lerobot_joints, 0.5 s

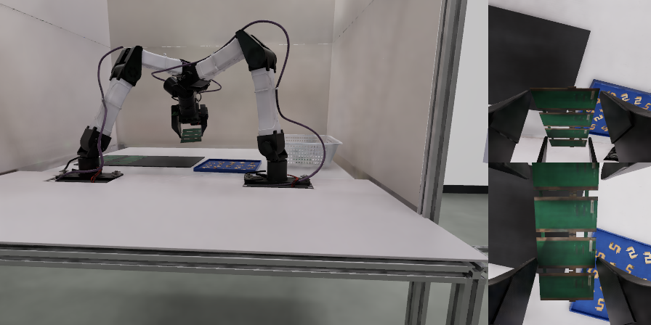R joints 66 99 75 -33 41 40, 245 30 130, 76 13 -64, 22 -97 6, 79. L joints -37 119 113 -69 -13 -48, 361 55 137, 34 3 -94, 22 -98 5, 94. Camera -890 -273 226, 98 8 -18, 8 -100 0
{"right_j1.pos": 66.4, "right_j2.pos": 98.5, "right_j3.pos": 74.5, "right_j4.pos": -33.0, "right_j5.pos": 40.8, "right_j6.pos": 40.2, "right_grip.pos": 83, "left_j1.pos": -36.6, "left_j2.pos": 118.6, "left_j3.pos": 113.2, "left_j4.pos": -69.0, "left_j5.pos": -13.0, "left_j6.pos": -47.5, "left_grip.pos": 100}

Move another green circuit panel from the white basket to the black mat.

{"right_j1.pos": 66.4, "right_j2.pos": 98.5, "right_j3.pos": 74.5, "right_j4.pos": -33.0, "right_j5.pos": 40.8, "right_j6.pos": 40.2, "right_grip.pos": 77, "left_j1.pos": -36.5, "left_j2.pos": 117.3, "left_j3.pos": 113.4, "left_j4.pos": -69.1, "left_j5.pos": -12.9, "left_j6.pos": -47.5, "left_grip.pos": 100}
